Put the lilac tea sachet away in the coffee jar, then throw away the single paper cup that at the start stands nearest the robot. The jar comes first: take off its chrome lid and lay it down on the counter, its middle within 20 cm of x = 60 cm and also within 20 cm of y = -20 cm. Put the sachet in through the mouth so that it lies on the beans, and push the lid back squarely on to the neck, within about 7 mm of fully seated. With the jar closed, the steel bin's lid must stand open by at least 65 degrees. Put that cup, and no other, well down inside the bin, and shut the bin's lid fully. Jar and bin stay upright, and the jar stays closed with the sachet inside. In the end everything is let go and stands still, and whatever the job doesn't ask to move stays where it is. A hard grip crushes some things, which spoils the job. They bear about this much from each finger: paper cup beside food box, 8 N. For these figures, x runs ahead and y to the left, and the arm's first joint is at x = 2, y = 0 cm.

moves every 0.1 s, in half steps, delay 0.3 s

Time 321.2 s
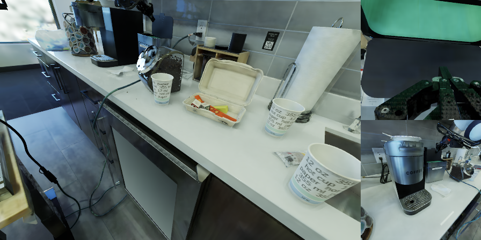C534 R460503500550569552428500569000e372446367

R494520400493490504500
R496514402493490502500
R495510404493488502500
R499508399493488504500
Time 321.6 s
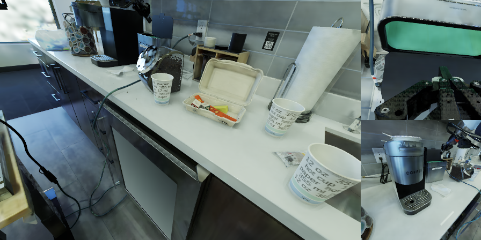C534 R461505487547572551426501567000e369440359

R497506413493490502500
R500504409493490502500
R501504407491490502500
R505506398491490504500
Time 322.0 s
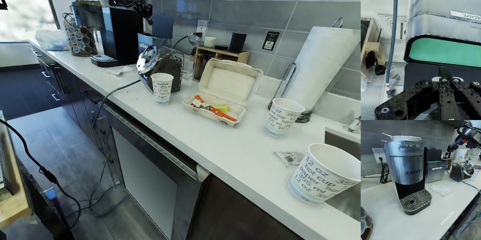C534 R464506476543575551423501563000e368437353

R500506411491492502500
R499506407491492504500
R497506404488490505500
R501506397488490505500
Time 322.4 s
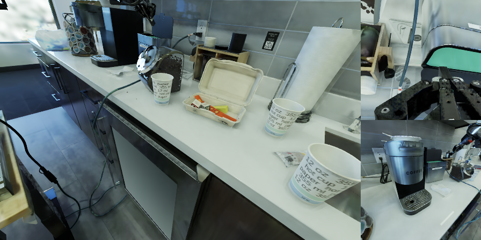C534 R469507465540576551420502559000e366435349

R500504411491492504500
R500504409490492506500
R501508407488492505500
R505508398488490505500
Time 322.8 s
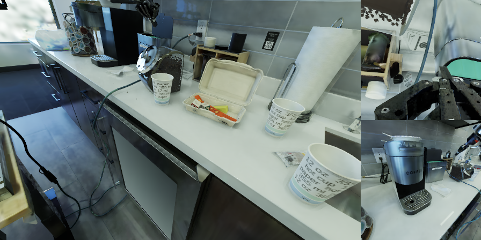C534 R473507453536578551417502555000e364434345

R504508412490494506500
R505508408490494506500
R505510406490492506500
R507512399490490506500
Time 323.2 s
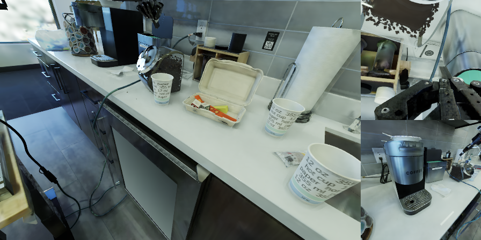C534 R477508442532581549414503551000e363433342

R503510414492492506500
R503512414490492506500
R504516412490492506500
R507520407490490508500
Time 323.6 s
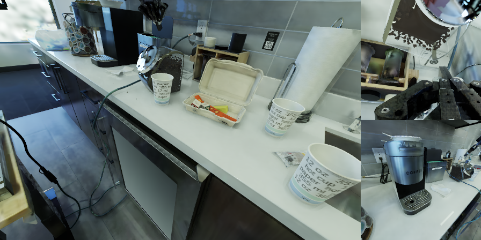C534 R481509430529583548412503547000e363432340

R504516420492492506500
R506522421492492508500
R507528423492490508500
R510536418490488508500
